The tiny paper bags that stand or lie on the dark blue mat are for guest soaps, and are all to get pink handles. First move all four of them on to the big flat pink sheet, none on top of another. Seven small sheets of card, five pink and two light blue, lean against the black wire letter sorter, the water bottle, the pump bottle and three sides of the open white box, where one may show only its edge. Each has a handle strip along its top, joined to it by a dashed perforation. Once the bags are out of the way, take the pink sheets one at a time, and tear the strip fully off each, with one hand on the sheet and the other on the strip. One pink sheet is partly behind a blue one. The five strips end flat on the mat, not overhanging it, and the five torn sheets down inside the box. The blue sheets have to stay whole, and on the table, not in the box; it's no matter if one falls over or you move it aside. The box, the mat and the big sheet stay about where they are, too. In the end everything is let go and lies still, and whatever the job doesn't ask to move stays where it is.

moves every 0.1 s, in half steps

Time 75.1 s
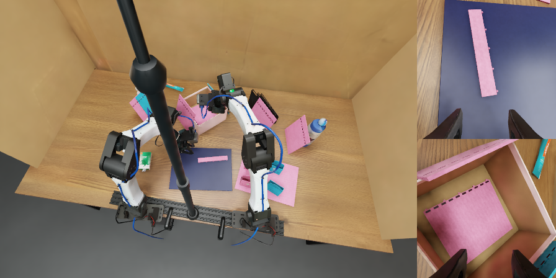C562 R501708409455581538502458591040 L483724360566573481490483402038

R499462455470544524500 L478422525515502473505
R497464454470544524500 L479418529519502472500
R497464454470544522500 L478414531521500471500
R497464454470544522500 L476414531521500471500
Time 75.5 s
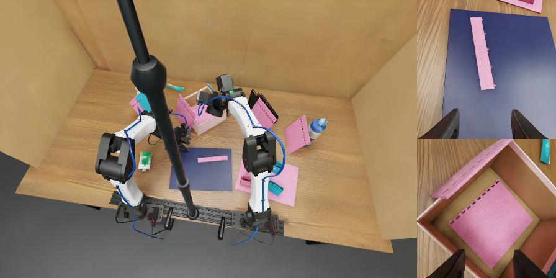C562 R500707404455582534524475594041 L477719360572567482491483402041

R497466454470544522500 L475416529521500471500
R499466453470544522500 L476416531523500473500
R499466453470544522500 L475416529523500473505
R497466456470544522500 L473416530525498473505
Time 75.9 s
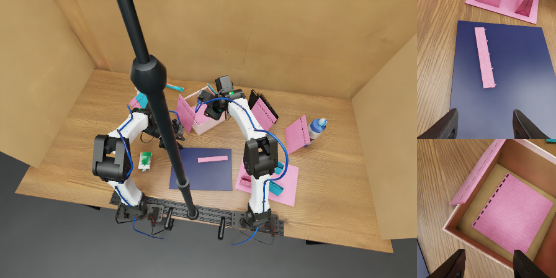C562 R500705398454584530545493589041 L472713362578561484492485402044

R493468456470542524500 L471416530525496473500
R493470456470542524500 L471416528524496475500
R491472457470542524500 L471416528526496475500
R490472461470542524500 L471418528526496477500
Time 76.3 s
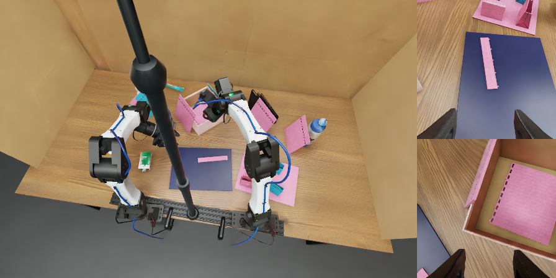C562 R499704394453584527563510577041 L466707364583554488494487401046

R489474467468542525500 L469418527526496477500
R489478474468542525500 L469418527528494476500
R483486487474538523500 L469422527528494476500
R475492497478532521500 L468424525526494478500
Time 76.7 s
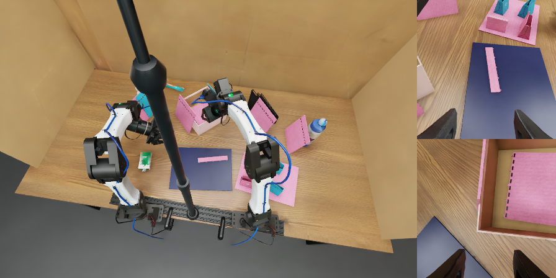C562 R498704392451584525575526560041 L461700365588548492497490401046

R477494498485522515500 L478434525525496483500
R477500507492512512500 L488450523524496487500
R478506514496506509500 L495462517518498490500
R479508516497502507500 L495464515515498493500
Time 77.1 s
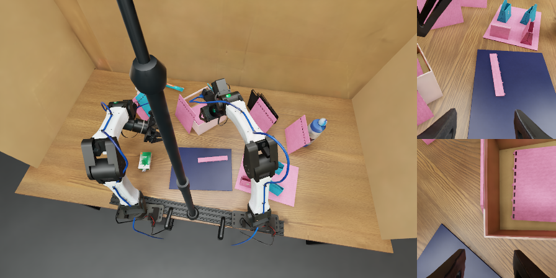C562 R495706392450583524578532553041 L460697366589545495497494400046

R478504514 L495466515515498493500
R479498516 L493466516515498493500
R479494516503500505500 L496472511511498494500
R479496516 L497480507507498496500
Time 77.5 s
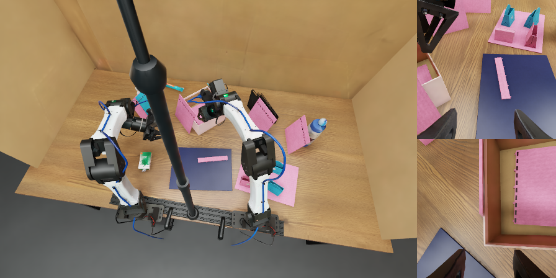C562 R493708394450583523578533553041 L459694367591542497498499400046

R480496514 L500488502
R486494511 L500492500
R490490510 L500494500
R491488508
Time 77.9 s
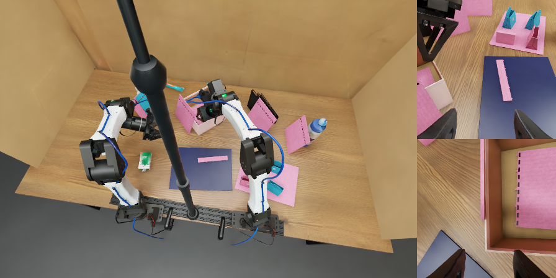C562 R492709394449583523578533553041 L459693367591542498498501400046

R493488507
R493488507
R493488507
R493490505
R495494503
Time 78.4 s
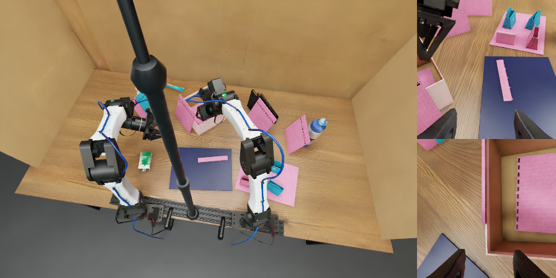C562 R492708395449582524578533553041 L459693367591542498498501400046

R496498501
hold
hold
hold
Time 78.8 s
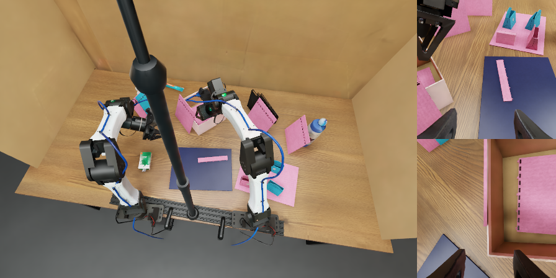C562 R491708396448582524578534553041 L459693367591542498498500400046

hold
R485512507
R473522516
R476524511
R482524512498500498493
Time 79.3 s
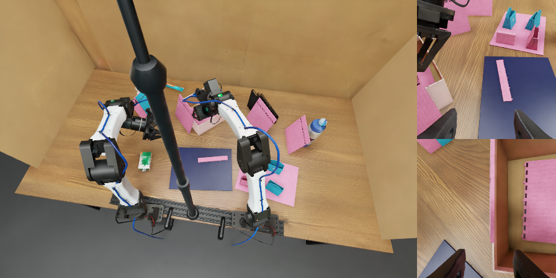C562 R487711397447582523577534554040 L459693367591542498498500400046

R487518517500502500493
R486516521
R489518514
R490514512500502498489
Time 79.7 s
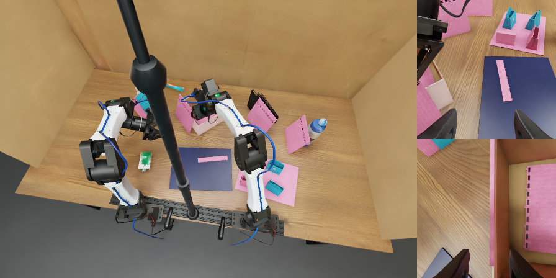C562 R484714400447581523577535554032 L459693367591542499498500400046

R492510512500502498489
R492510512500502498495
R494512509
R494514509
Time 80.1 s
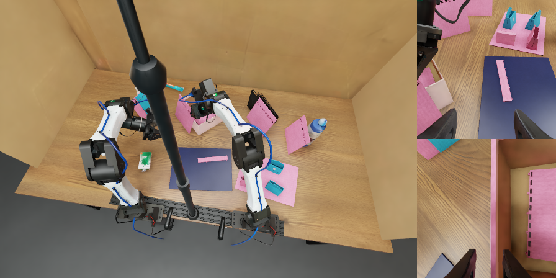C562 R482715402446581523577535554024 L459693367591542499498500400046

R497512507
R501508504
R505504503
R505502503
R505502503
R505504503
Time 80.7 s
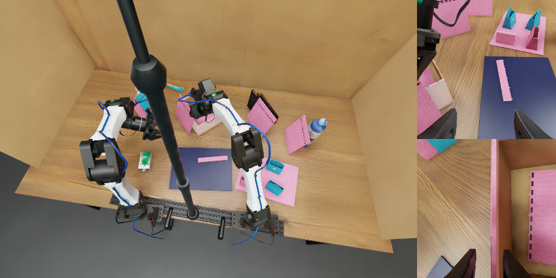C562 R482716402447581523577535553024 L459693367591542498498500400046

R505504503
R504504501
hold
hold
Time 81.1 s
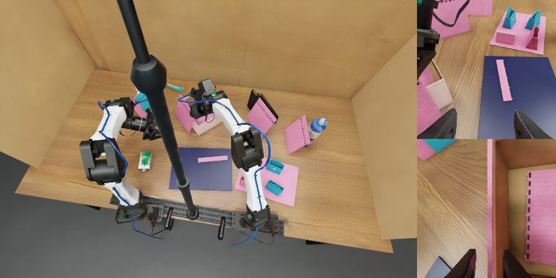C562 R482716402448582524578534553024 L459693367591542498498500400046

hold
hold
R502500498500500500476
R502498498500500500476
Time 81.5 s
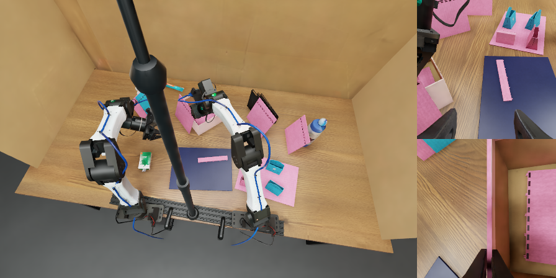C562 R482716402448582524578534553004 L459693367591542498498500400046

R502498498500500500494
hold
R499486496502498502500
R497474495505498503500
R483454485509494504498
R471434475513492506498
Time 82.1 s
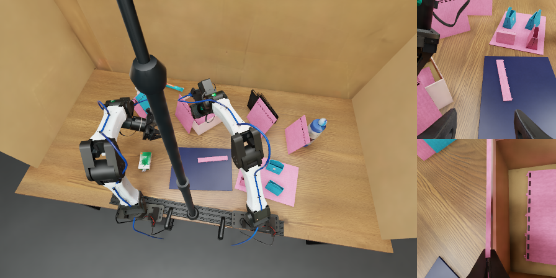C562 R481716402447582523577534554003 L459693367591542498498500400046

R461418467518486509498
R460406463521482512498
R489418463523474516498
R511438461524464518498
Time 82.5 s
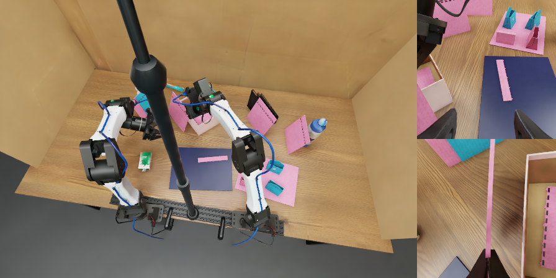C562 R476707397442577525571533563003 L459693367591542498498500400046

R537458450522456518498
R553466449522452520498
R565468446525450522498
R561464445529448523498
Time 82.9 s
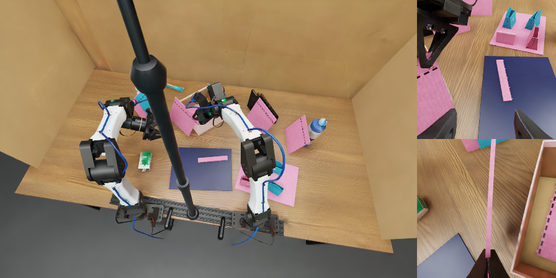C562 R485707390432572518555533576003 L459693367591542498498500400046

R555464440531448524498
R553464441534448526498
R555466440536450528498 L510504500
R557470438536452528498 L520510500
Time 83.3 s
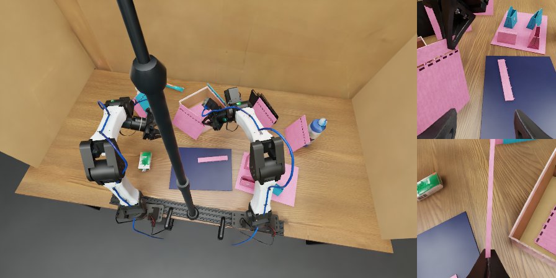C562 R496707383423563510535529589003 L459693369591542500499503400046

R557472436538454529498 L528514497
R555470438541456531498 L536520487489502498500
R534468455534466526498 L529520484487502498500
R529466460536470526498 L527518484487500496500
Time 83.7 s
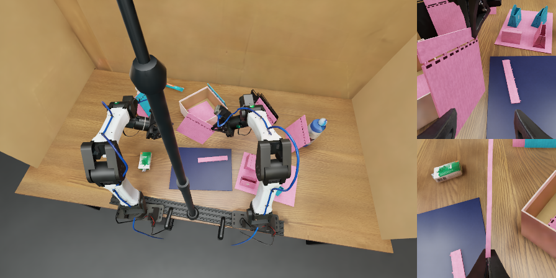C562 R506707376416555503518521596003 L462694369590543501499505400046

R529468460533472524498 L528518486489500498500
R530474457529474523498 L529516484487500498500
R522474475529482521498 L523514483487502496500
R517478480526486519498 L519514484487500498500
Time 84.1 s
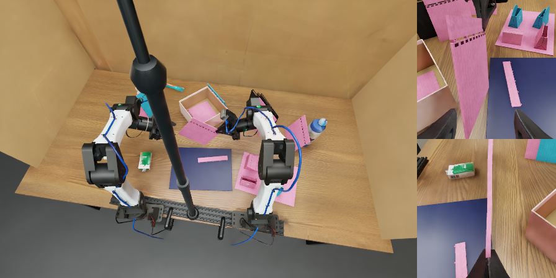C562 R510706371413549500506512599003 L464695369590543501500504400046

R516484477520488518498 L520516486489502498500
R518486476516490517498 L521514484489502498500
R517488480515492515498 L519514484491502498500
R513490483515492515498 L517514484491502498500
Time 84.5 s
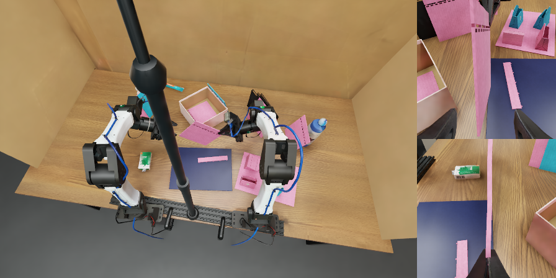C562 R513705368411546499501506600003 L466696370590543501500504400046

R513494483511492516498 L517514484491502498500
R515496483511494514498 L517514484491502498500
R514498487511496514498 L517512484491502498500
R509496492509498513498 L515510485491502498500
